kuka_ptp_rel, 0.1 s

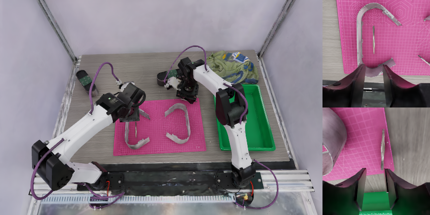R joints 24 131 112 -66 -7 -53, 408 -125 44, 2 15 -99, 98 -20 -1, 34. L joints -39 76 69 -59 -20 -38, 242 158 172, 50 3 -86, 7 -100 1, 29. Camera -164 7 962, 49 2 -87, 0 -100 -3

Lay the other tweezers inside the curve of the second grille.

R: PTP_REL {A1 -0.02, A2 0.07, A3 -0.21, A4 0.29, A5 0.00, A6 -0.02}
R: GRIP(34.4)
L: PTP_REL {A1 0.51, A2 -0.43, A3 -0.19, A4 -0.07, A5 0.17, A6 0.67}
